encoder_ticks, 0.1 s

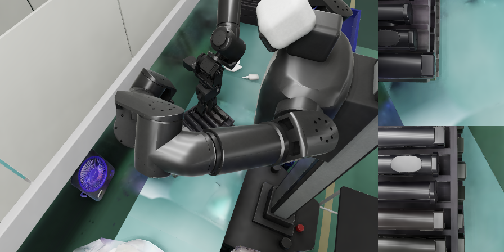R joints -118 -21 126 -135 153 -37 -45, 284 -37 185, 0 0 -100, -47 -88 0, 26. L joints -124 40 -136 -111 -27 -46 -41, 356 175 201, 0 0 -100, 47 88 0, 26. Camera 94 573 1024, 23 -51 -83, -92 -39 -1
701,1808,3478,509,3785,1625,1541,26,634,2506,495,787,1739,1521,1585,26

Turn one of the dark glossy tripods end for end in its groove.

702,1808,3478,509,3786,1625,1541,26,624,2524,481,764,1800,1576,1537,12
